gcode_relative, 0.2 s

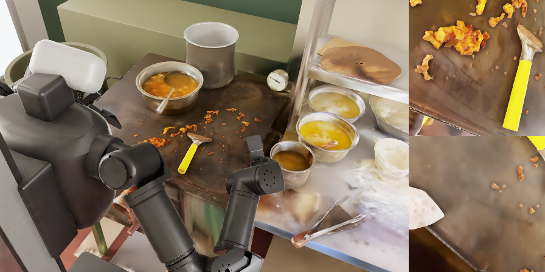R 368 -386 28, 45 42 -79, 68 -74 -1, 65. L 334 77 73, 33 -62 -71, -89 -46 0, 92. Camera -446 -608 1006, 67 30 -68, 43 -90 2

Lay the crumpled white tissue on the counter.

T1 G91 G1 X4.4 Y4.0 Z-7.8 A0.0 B0.0 C0.0 S64.7
T2 G91 G1 X0.0 Y0.0 Z0.0 A0.0 B0.0 C0.0 S92.3
